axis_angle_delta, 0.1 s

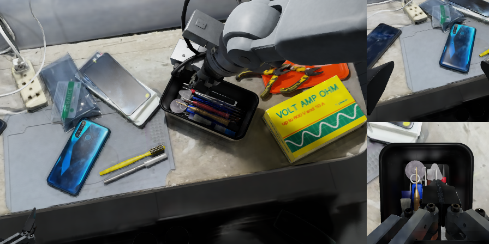R 508 -27 75, 18 28 -94, 84 -55 0, 2. L 298 340 148, 79 -20 -58, -25 -97 -1, 98. Camera 117 55 956, 33 -6 -94, -17 -99 0

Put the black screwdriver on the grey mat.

right position: 0.0 0.2 1.2; rotation: 0.78 -0.32 0.54 0.4; gripper: 0.0
